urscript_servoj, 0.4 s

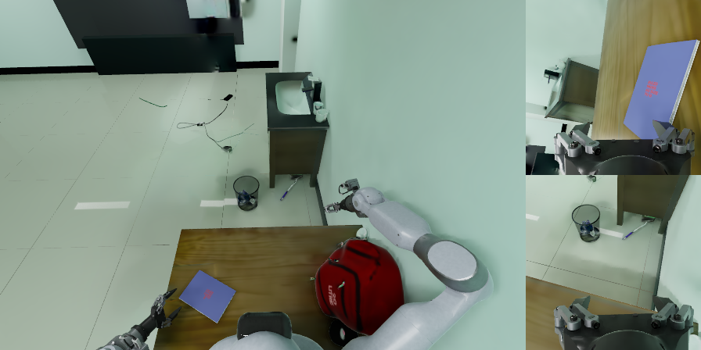R joints -106 -45 56 84 124 -36 -5, 651 -333 248, 53 14 -84, 27 -96 1, 90. L joints 121 -58 -73 -116 24 -41 22, 311 355 111, 77 -49 -41, -51 -9 -86, 90. Camera -49 -4 1208, 69 0 -72, -2 -100 -2
servoj([-1.8465, -0.7838, 0.9779, 1.4678, 2.1641, -0.6208, -0.0806]) # right
rq_move(0) # right
servoj([2.1049, -1.0103, -1.2805, -2.0219, 0.4105, -0.7234, 0.3926]) # left
rq_move(0) # left

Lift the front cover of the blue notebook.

servoj([2.1256, -0.9789, -1.2307, -2.0015, 0.5655, -0.7434, 0.2430]) # left
